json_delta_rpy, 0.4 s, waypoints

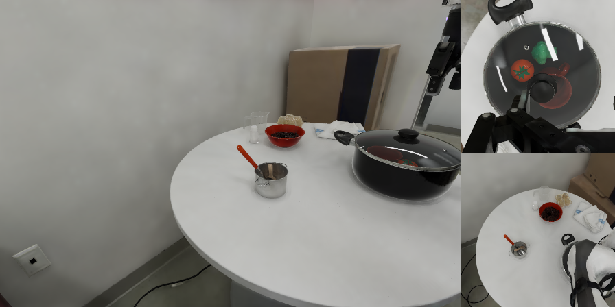R 444 -234 275, 0 0 -100, -4 100 0, 84. Camera 161 398 412, 83 -32 -46, -39 -92 -6

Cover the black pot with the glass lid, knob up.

{"arm": {"position": {"x": -11.2, "y": 5.1, "z": 5.2}, "rotation": {"roll": 0.1, "pitch": 0.3, "yaw": -1.2}}}
